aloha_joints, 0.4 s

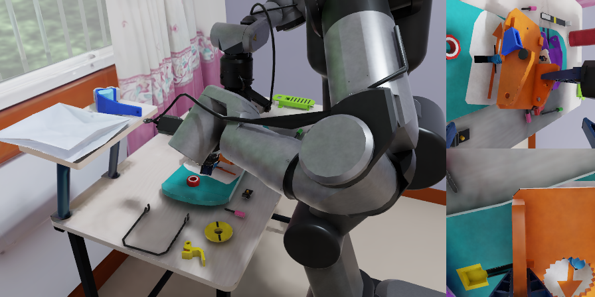R joints -65 -43 74 -108 116 -82 4, 297 -71 103, -1 1 -100, 21 98 1, 9. L joints 14 52 -7 -127 -92 -49 -110, 265 126 181, 34 -74 -58, 3 -60 80, 101. Camera -64 816 601, 35 -79 -50, -91 -41 0
[0.252, 0.914, -0.130, -2.225, -1.605, -0.850, -1.924, 1.00, -1.142, -0.744, 1.296, -1.888, 2.018, -1.429, 0.077, 0.09]

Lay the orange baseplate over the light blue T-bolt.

[0.252, 0.914, -0.130, -2.225, -1.605, -0.850, -1.924, 1.00, -1.181, -0.640, 1.423, -1.733, 2.030, -1.311, 0.095, 0.00]
